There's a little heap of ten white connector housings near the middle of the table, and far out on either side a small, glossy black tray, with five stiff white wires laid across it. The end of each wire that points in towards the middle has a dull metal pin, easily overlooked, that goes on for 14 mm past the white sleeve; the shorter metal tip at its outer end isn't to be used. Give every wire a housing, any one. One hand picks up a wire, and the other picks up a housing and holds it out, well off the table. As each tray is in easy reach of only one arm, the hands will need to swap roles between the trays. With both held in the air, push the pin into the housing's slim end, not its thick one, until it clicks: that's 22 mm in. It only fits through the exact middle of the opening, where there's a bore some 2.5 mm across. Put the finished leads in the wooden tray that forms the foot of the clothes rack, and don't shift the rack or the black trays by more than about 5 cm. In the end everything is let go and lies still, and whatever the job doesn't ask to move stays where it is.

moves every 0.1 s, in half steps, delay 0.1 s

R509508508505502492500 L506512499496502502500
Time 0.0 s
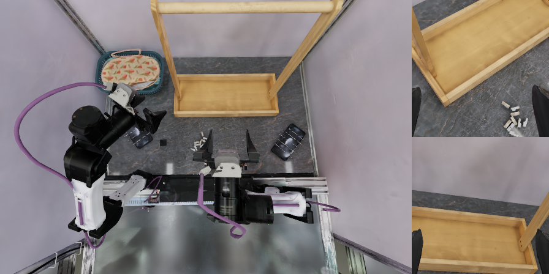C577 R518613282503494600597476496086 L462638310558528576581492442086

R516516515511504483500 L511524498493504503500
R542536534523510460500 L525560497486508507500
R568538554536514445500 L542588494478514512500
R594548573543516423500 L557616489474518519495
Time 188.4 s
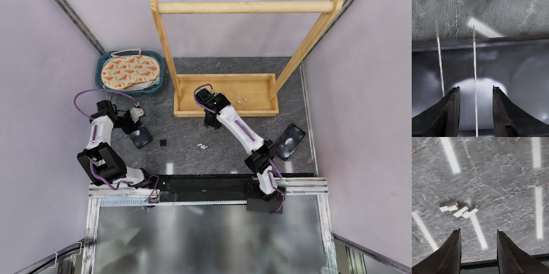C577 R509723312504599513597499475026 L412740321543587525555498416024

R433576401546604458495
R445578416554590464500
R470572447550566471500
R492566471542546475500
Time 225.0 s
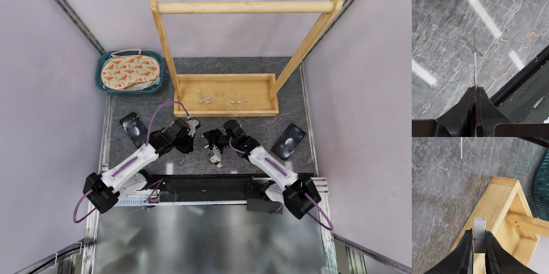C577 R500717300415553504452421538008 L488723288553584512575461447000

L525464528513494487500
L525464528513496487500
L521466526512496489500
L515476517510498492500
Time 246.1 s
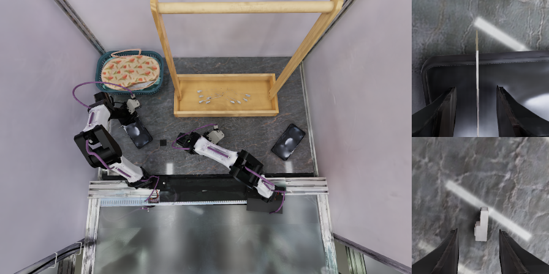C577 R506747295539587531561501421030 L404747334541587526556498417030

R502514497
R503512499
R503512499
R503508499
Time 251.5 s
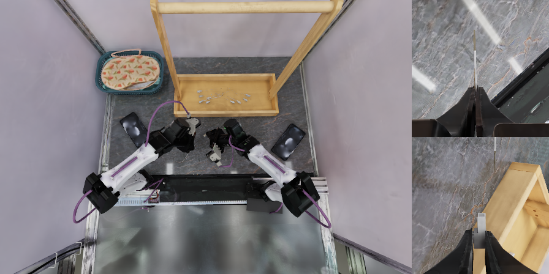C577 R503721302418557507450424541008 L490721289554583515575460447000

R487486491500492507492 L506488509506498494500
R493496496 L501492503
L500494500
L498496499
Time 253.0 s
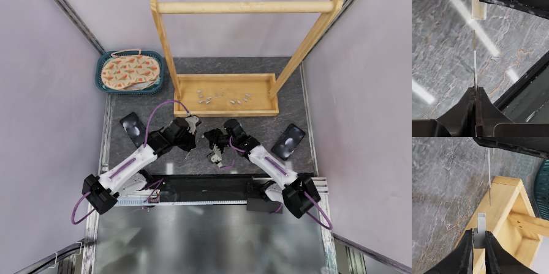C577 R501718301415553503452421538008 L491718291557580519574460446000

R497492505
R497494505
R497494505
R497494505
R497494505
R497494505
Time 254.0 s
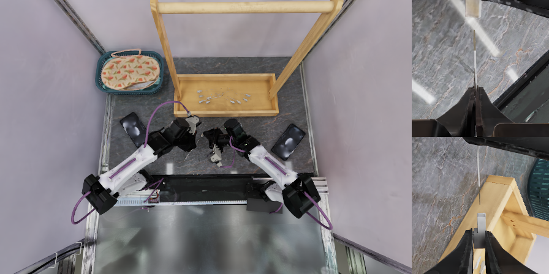C577 R500717302414551504453419537008 L492718291557580519574460446000

R502504497
R502504497
R502506497
R502506497
R502504497
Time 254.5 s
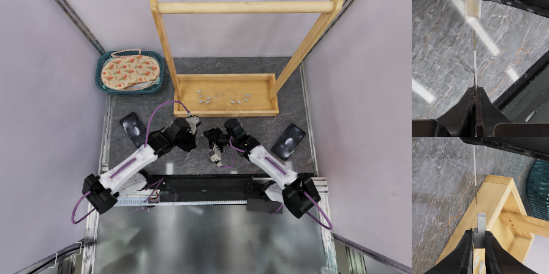C577 R500717302414551505454419536008 L492719291557580519574460447000

hold
hold
hold
R501502498
R501504498498500499492
R501502498
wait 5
R492500490500496500492
R484500480500494500492
R483500482500494500493
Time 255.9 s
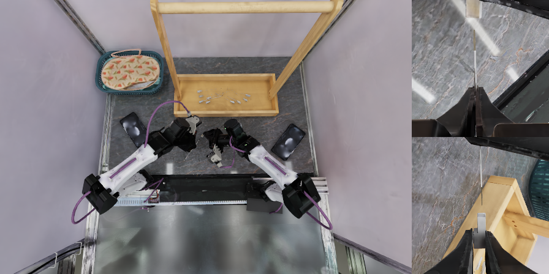C577 R500717301414552504453420537008 L492719291557580519574460447000

R489500488
hold
hold
hold
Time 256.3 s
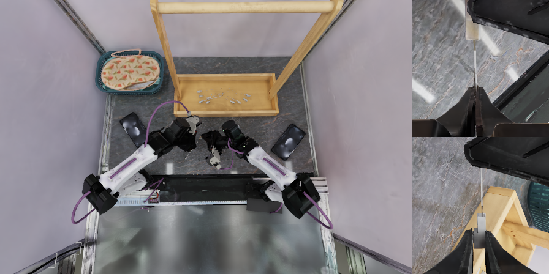C577 R498717299414552501452420535008 L492719291557580519574460447000

L502500504
L505500510
L511500517
L513500520
R495500490497496501493 L520490532509500494500
R489498476495490504492 L525482542514498490500
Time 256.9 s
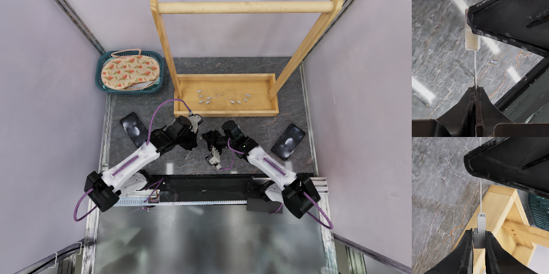C577 R498718299415552502452420535008 L493719292556581518575460447000

R480496454488480507492 L537462564525496480500
R473494432482472512492 L549444582536494473500
R465490408476462515492 L559420600546492466500
R457488386469454518492 L570398620559490457500
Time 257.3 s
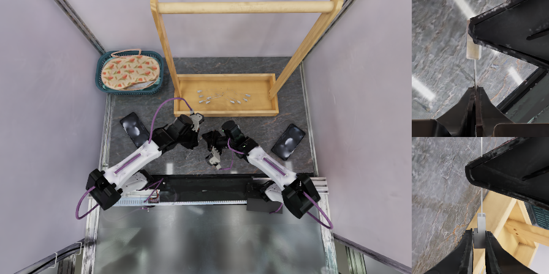C577 R498718299415553502451420536008 L494719293555581518575461447000

R459486387471454519492 L570398617556490458500
R461488391472456518492 L567398613556492458500
R461488391472456518492 L567398613556492458500
R461488391472456518492 L567398613556492458500
R471490424480468513492 L549428582540496468500
R481492456489482510492 L531456548525498480500
R489494476494488506492 L519472526516500486500
R495494497499496504492 L504488505505502492500
R497494501501498503492 L500490500503504495500
R499494504502500501492 L494494494502502497500
R498494503 L494494494
R498494503 L495494497
R498494503 L494494498
R498494503 L494494498
R498494503 L492494497
R498494503 L494494498
R498494503 L495494497
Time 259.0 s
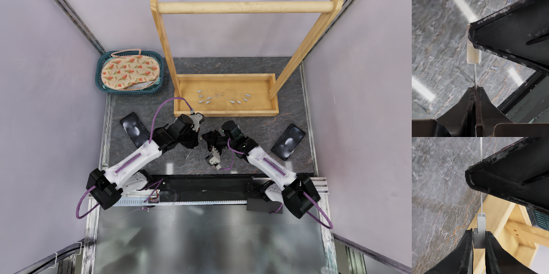C577 R498718299415553502451420536008 L494719294556581519575461447000

R499496504 L496496495
R501498503 L499498494
R502500504
R504502505
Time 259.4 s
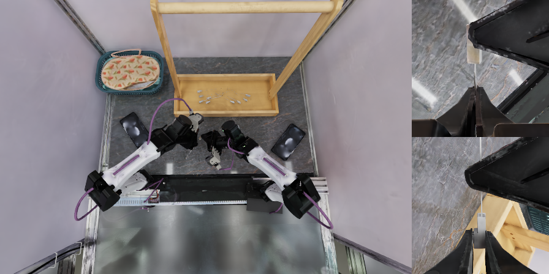C577 R498717298414551500452419535008 L494719293556580520575461446000

R504502505
R504502505
hold
L503500499498502499517
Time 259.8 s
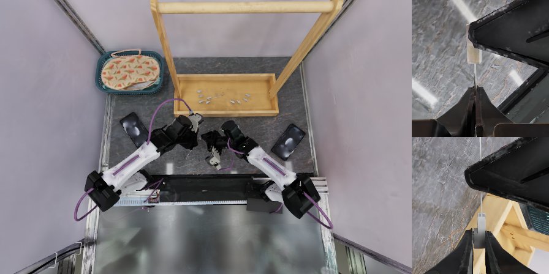C577 R498717298414551500452419535008 L494719293556580520574461446000

L501500498498502499517
L501500498498502499515
R497496498 L498502503
R495494497 L496504507
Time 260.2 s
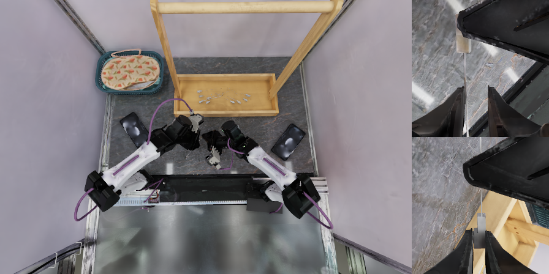C577 R499718299416553503451421536008 L494718292559579517572458445017

R495494497 L496504507
R495494497 L496504507
R495494497 L491498506
R495494497 L488490504
R495494497 L470472502
R495494497 L454456497
R502498511494506501493 L426442500506504506500
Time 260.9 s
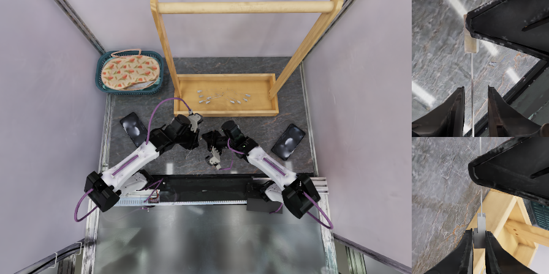C577 R498718299415553502451420536008 L492718293558580518573459446017

R509500523489514498493 L410434499511512509500
R527506553472534491493 L392452501522526521513
R546516580455550485492 L380474501529536533513
R570530610435574479492 L386498500532546542519
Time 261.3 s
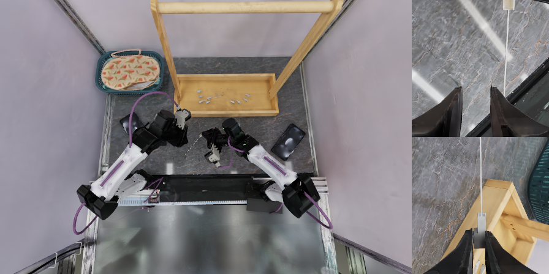C577 R499715303415552505454421541008 L479709296555580525574467441025

R586544625422590473492 L397510505533552548510
R597554630411600471492 L422512506528546545510
R604558627408606473492 L441510507524538537500
R609560623407610475492 L462504504514524526500
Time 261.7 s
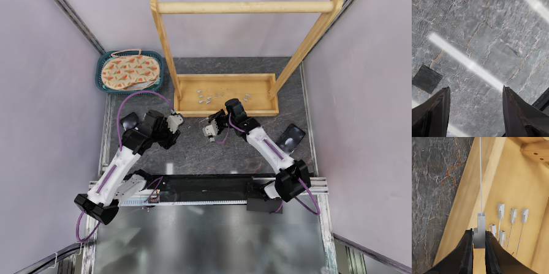C577 R506715323421560517469438572008 L466710297546585527565488425040

R611562615407612475492 L474500500508514517500
R606566605410610477492 L483500496502506511500
R603572591416606479492 L488500497500502507500
R590592556428588479493 L491498496
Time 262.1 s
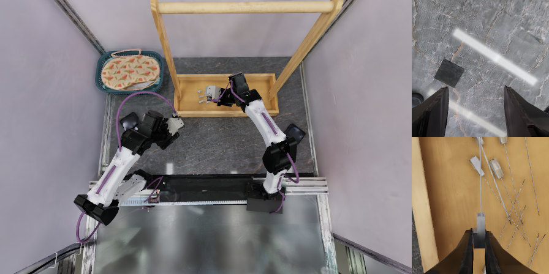C577 R519719352439574528515475596008 L462711298542587528558499418042

R576606530438572481493 L492498495
R554616497453548484493 L493498496
R536616485468530487493 L495496497
R524594482482518488493 L498494499
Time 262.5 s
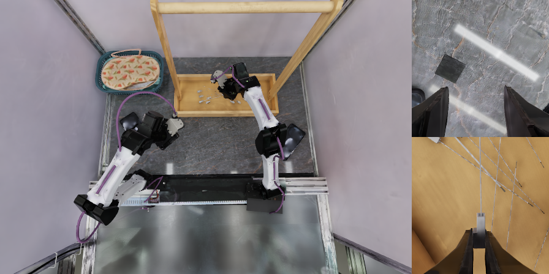C577 R528733361451584525543498590008 L461711298540588527557499418042

R519582489491512492493 L502494501
R516562498495510492493 L502494504
R513550502497508493493 L502496504
R513536502500508493493 L503498502
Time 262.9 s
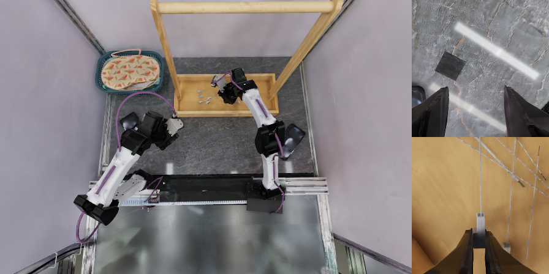C577 R529741358453586522546502589008 L461711298539588527558500418042

R514532500498506492493
R516532494495506492492
R515526495495506492493
R515526495495506492493
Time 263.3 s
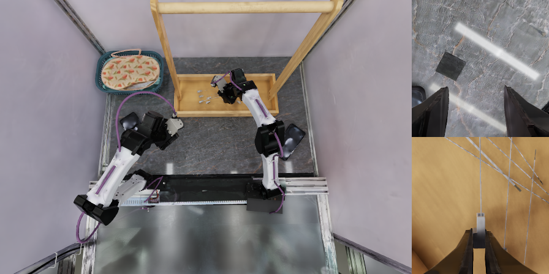C577 R529742359453585524547501588008 L461711298539588527558500418042

R515526495495506492493
R513526494495506492492
R512522493496504495492
R508516495
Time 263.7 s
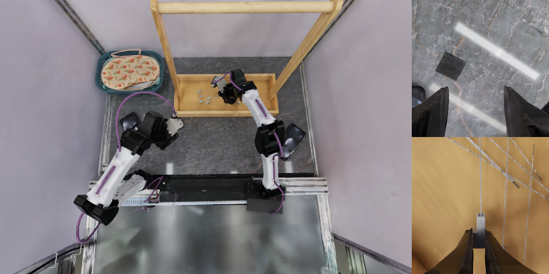C577 R530743359455586524548501588008 L461711298539588527558500418042

R504506498
hold
hold
hold
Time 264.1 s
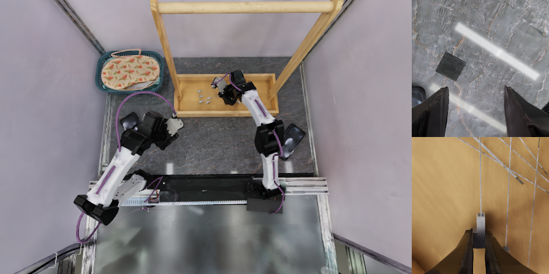C577 R531746358457587523549501587008 L461711298539588527558500418042

hold
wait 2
R498498499500500500514
R498498499500500500513
R498498499500500500511
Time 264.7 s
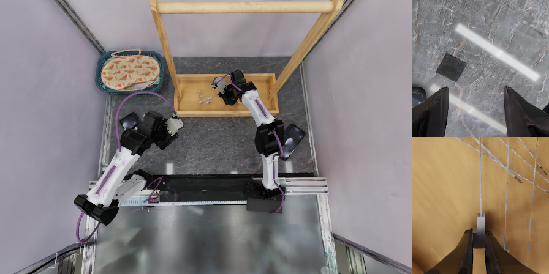C577 R531746359457587523549501587014 L461711298539588528558500418042

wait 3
R497484501502500501500
R499472502506500502500
R498436503514500504508
R497402505520500506508
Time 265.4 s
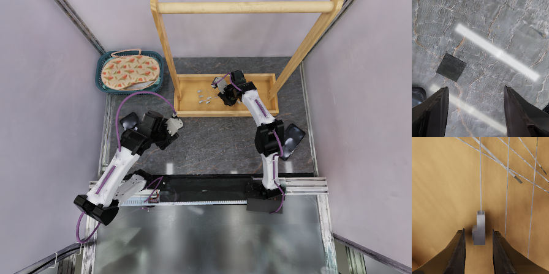C577 R531746359457587523550501587020 L461711298539588528558500418042

R494360494528500509514
R493326486536500511508
R494334446532500509514
R496356421526500507509
